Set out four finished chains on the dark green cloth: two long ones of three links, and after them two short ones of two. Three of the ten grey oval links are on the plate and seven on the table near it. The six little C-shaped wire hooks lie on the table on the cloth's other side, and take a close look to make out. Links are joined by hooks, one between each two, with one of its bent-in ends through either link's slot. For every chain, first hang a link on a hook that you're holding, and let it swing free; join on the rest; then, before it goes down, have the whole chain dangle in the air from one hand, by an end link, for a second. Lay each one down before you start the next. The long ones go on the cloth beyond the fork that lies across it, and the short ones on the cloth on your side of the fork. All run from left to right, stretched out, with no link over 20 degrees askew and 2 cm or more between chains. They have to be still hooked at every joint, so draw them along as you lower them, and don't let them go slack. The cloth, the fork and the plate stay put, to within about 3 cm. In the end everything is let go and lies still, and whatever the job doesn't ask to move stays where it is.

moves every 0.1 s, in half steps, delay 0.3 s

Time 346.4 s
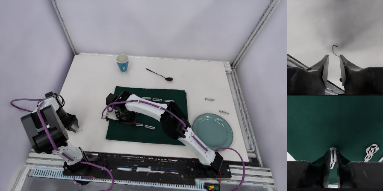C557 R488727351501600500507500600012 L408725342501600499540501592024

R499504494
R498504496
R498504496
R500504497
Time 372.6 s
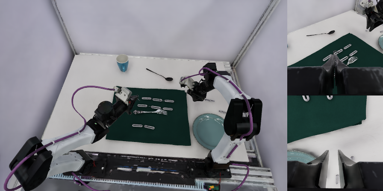C557 R576708385466592518529491595020 L494675366564503577577500436001

R578520509478490466500
R581524509476490462500
R578524504476490462500
R567516501478490466500
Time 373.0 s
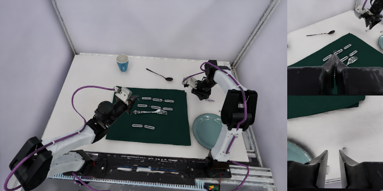C557 R585713390479597512523493597025 L494675366564503577577500436001

R560518497482494477508
R550516493486498485508
R544514495490500490506
R537514498492500494500
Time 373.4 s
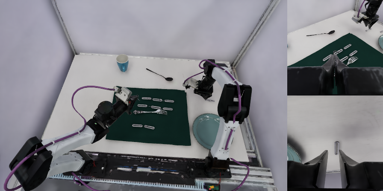C557 R594719394494600504517497599026 L494675366564503577577500436001

R530510500494500495500
R525508504
R524504505
R522504507
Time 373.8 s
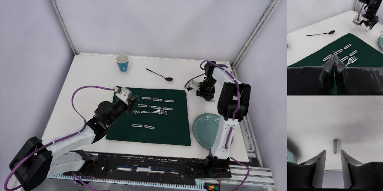C557 R599723394498600500516501599033 L494675366564503577577500436001

R522504504
R520504503
R518500503
R514496501
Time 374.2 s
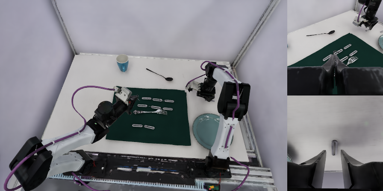C557 R601725394499600499516501599033 L494675366564503577577500436001

R513494500
R511492498
R511490498
R511492498
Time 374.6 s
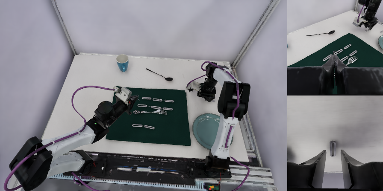C557 R602726395499600499515501599033 L494675366564502577577500436001

R511492496
R506496489
R502500487494500498500
R497500490
